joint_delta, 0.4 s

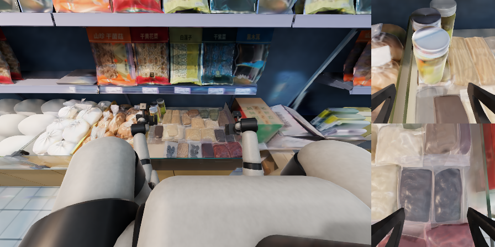R joints 13 4 3 -135 -25 85 -28, 512 -243 124, 58 -1 -81, -1 -100 0, 75. L joints 10 2 18 -116 -10 43 -27, 612 309 150, 88 -4 -47, -4 -100 1, 89. Torso joints 709. Base. Camera 65 61 647, 70 0 -72, 0 -100 0

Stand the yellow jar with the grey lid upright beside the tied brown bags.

R500500500500500500500499 L444493500614499442510501
